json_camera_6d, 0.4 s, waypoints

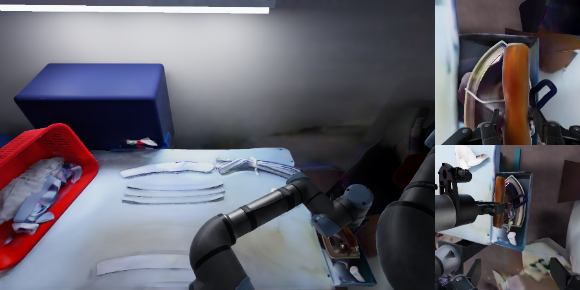R 656 224 748, -36 68 64, 93 17 34, 88. L 522 340 942, 28 60 75, 96 -22 -18, 48. Camera 998, 2 -70 -72
{"right": {"position": [0.656, 0.224, 0.748], "rotation": [-0.120, -0.714, 0.690, 0.925, 0.172, 0.339], "gripper": 0.088}, "left": {"position": [0.522, 0.340, 0.942], "rotation": [-0.057, -0.769, 0.636, 0.958, -0.222, -0.183], "gripper": 0.048}}

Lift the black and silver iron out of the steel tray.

{"right": {"position": [0.657, 0.223, 0.747], "rotation": [-0.116, -0.715, 0.689, 0.926, 0.174, 0.336], "gripper": 0.088}, "left": {"position": [0.522, 0.340, 0.942], "rotation": [-0.047, -0.775, 0.631, 0.958, -0.214, -0.190], "gripper": 0.000}}
